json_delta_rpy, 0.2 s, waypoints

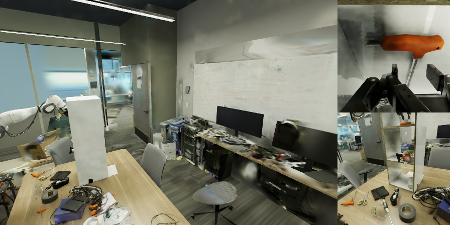R 846 16 663, 53 0 -85, -1 100 0, 44. Camera 850 -1805 1152, 50 83 -24, 86 -51 0

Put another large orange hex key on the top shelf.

{"arm": {"position": {"x": -67.9, "y": 5.7, "z": 2.8}, "rotation": {"roll": 0.2, "pitch": 0.8, "yaw": 0.4}, "grip": 0.56}}
